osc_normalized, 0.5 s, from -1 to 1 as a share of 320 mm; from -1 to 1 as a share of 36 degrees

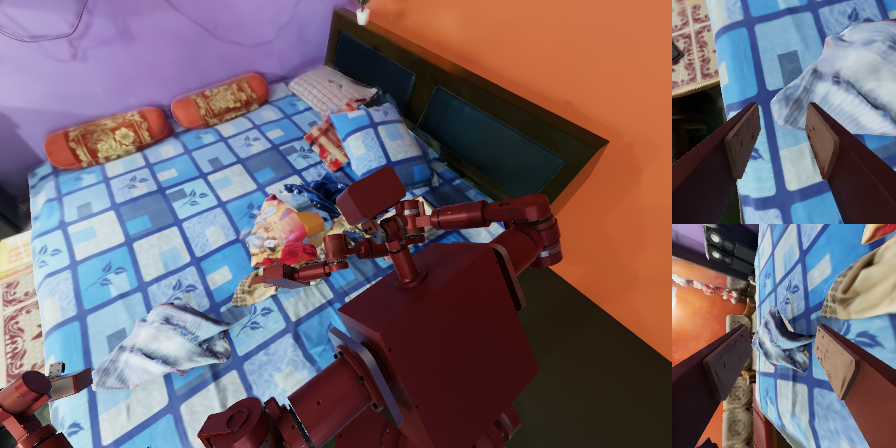R 440 204 218, 58 65 -49, -8 -55 -83, 48. L 491 741 200, 50 -8 -86, -29 -95 -7, 33. Camera -87 306 1127, 50 -38 -78, -59 -81 1

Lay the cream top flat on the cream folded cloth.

[-0.012, -0.008, 0.035, -0.005, -0.002, 0.000, -0.30, -0.014, 0.002, 0.041, 0.000, 0.000, 0.000, 0.08]
